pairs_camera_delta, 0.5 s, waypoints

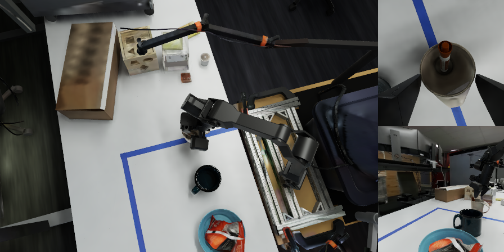R 23 11 973, -30 22 93, 9 -96 26, 65. Camera 1078, 0 -26 -96

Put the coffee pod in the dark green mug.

position x=+15 y=-98 z=+16 rotation rx=+7.4 ry=-0.6 rz=+23.4 grip=+1
